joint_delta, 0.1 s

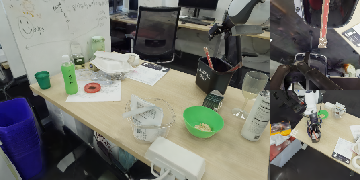R joints -30 34 2 -102 6 171 -10, 702 -394 287, 54 -26 -80, 44 90 0, 85. Camera 268 498 533, 65 -54 -54, -62 -78 2

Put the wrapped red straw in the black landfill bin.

R507493490490497485508506
